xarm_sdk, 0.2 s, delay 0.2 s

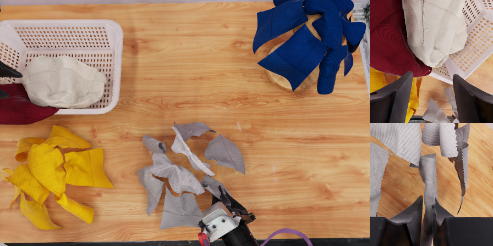R 193 -72 131, 87 41 -26, 48 -78 40, 12. L 434 391 195, 42 -18 -89, 63 -65 43, 55. Camera 149 1 823, 28 0 -96, -2 -100 0
right.set_servo_cartesian([192.6, -71.6, 130.7, 123.6, -61.6, 84.7])
right.set_gripper_position(119)
left.set_servo_cartesian([434.2, 391.3, 195.2, 154.4, -9.6, 48.3])
left.set_gripper_position(544)

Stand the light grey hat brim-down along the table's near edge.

right.set_servo_cartesian([195.8, -74.9, 91.3, 120.9, -64.9, 83.9])
right.set_gripper_position(0)
left.set_servo_cartesian([454.3, 388.8, 145.0, 166.5, 0.6, 55.2])
left.set_gripper_position(550)
